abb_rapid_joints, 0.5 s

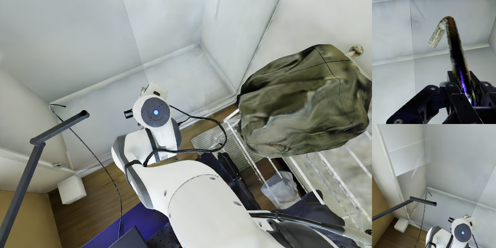R joints 62 -18 30 -151 23 166 -1, 538 -16 279, 54 -3 -84, 26 96 13, 22. Camera 154 63 1000, 29 -23 -93, -62 -78 0
MoveAbsJ [62.0,-17.6,29.5,-150.7,23.0,166.3,-0.9], vmax, fine, tool0;
g_MoveTo 22.4;

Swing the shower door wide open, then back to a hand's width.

MoveAbsJ [59.6,-4.8,26.5,-138.7,19.2,166.4,-10.7], vmax, fine, tool0;
g_MoveTo 0.4;
